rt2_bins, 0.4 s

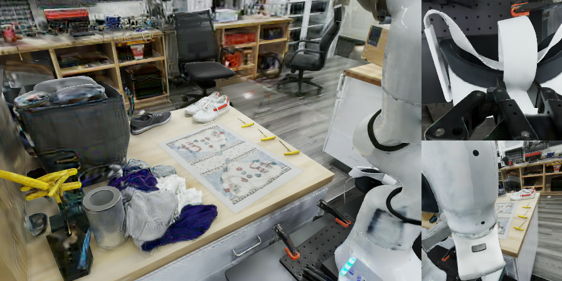R 93 -245 156, 2 26 -97, 100 -5 0, 31. Camera -142 538 657, 72 -44 -53, -52 -85 0

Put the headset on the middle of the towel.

0 161 150 141 129 128 128 255
